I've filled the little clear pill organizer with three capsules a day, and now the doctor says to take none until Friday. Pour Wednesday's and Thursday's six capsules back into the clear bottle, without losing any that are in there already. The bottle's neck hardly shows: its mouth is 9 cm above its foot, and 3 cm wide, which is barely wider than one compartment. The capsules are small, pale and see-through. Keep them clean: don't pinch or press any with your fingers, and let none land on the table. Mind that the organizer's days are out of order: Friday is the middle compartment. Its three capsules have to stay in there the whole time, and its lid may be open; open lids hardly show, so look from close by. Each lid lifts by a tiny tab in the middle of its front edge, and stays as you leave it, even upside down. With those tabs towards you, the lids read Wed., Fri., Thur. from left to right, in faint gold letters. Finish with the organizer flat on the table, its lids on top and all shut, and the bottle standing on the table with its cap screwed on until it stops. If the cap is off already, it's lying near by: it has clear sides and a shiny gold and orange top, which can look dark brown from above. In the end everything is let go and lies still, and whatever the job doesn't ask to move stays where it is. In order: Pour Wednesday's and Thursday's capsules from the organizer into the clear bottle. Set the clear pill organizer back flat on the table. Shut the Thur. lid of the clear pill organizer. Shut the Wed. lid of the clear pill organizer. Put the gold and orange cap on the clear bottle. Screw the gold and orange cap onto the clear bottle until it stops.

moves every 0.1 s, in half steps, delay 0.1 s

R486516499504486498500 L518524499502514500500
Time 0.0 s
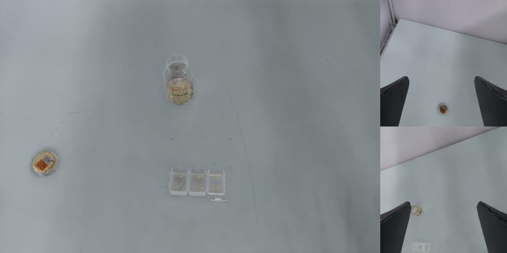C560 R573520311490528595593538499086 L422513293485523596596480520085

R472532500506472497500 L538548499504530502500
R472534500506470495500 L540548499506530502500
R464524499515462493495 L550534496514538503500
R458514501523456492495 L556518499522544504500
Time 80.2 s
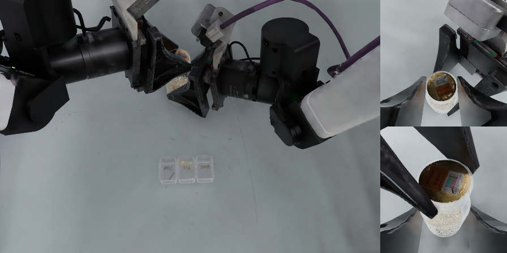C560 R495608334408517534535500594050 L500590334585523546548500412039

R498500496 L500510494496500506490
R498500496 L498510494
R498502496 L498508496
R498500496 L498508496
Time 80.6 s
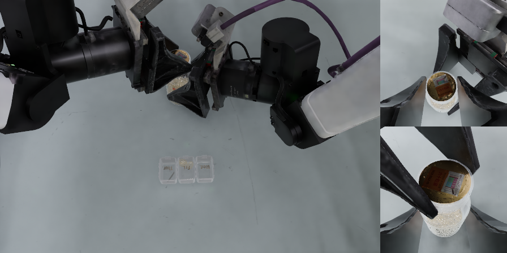C560 R495608334407517533534500594050 L500591334585525547548501412039

R498500498 L498508496
L498508496
R497506486498486498490 L501514484496514502490
R494510473496472498490 L506520470496530504490
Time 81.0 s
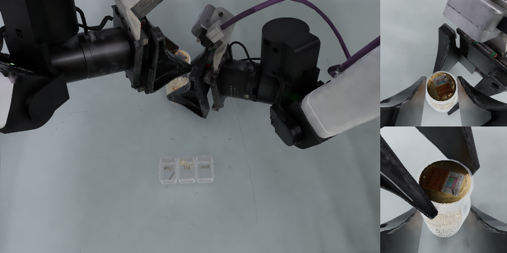C560 R495608333407517533534500594050 L500591333585526546548501412039

R496512470494462498490 L503526468494540503490
R494512471494456496490 L499530468492546501490
R494512479494454496490 L494532473492550501490
R495512488496454498490 L494534477492550499490
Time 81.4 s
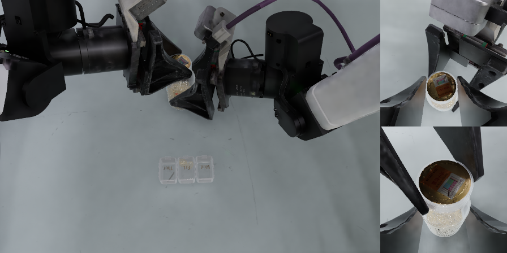C560 R495608331403518519520501598050 L500591331590528533534501406039

R497512492498456498490 L491534481492548499490
R496510496500458500490 L489534485492544499490
R498510498502464500490 L489530487492538499490
R498510500502468500490 L491528489494534500490
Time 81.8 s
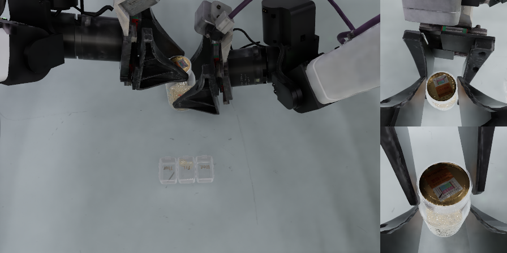C560 R495608329402518499499504600050 L500591330595528513513500401039

R500510500502474500490 L491524489496530498490
R500510504502476500490 L489520493496526498490
R500510506502480500490 L490518495498524496490
R499508508502482500490 L490518499498522496490
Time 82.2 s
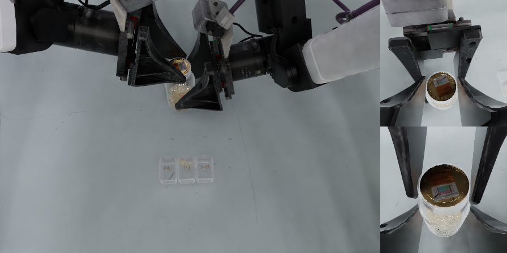C560 R495608328403518486486504599050 L500592329596529499499499400039

R499506510504484500490 L492516503498518496490
R499504514504486500490 L492514505500516496490
R497502518506490502490 L493512511502512494490
R496498520506494502490 L495510516504508494490
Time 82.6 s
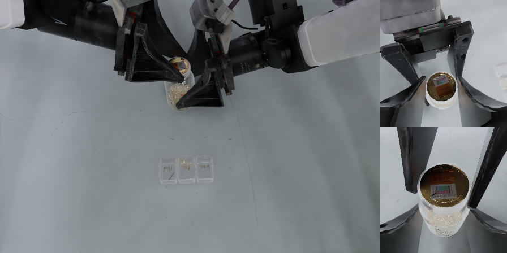C560 R494608329404518478478503598050 L500592329595529490490498400039

R499500518506496502490 L497510514503506492524
R497498518 L497510514504502494524
R497500518 L497510514505502492523
R498504520 L495504512503500492500
